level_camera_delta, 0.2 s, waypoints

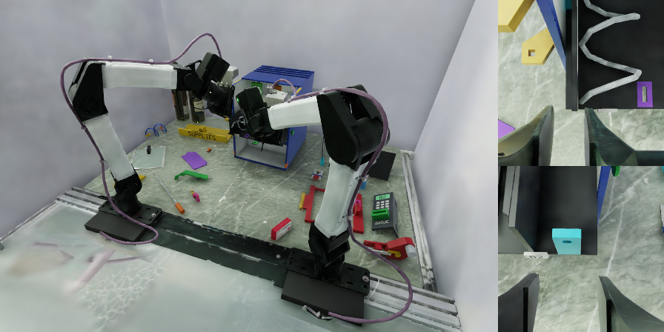R 83 439 790, 39 42 82, 90 0 -43, 35. L -78 400 895, 36 57 74, 90 0 -44, 18. Camera 627, 0 58 82, 100 0 0

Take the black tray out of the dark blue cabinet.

R500499500499500500499 L502506502498498501501
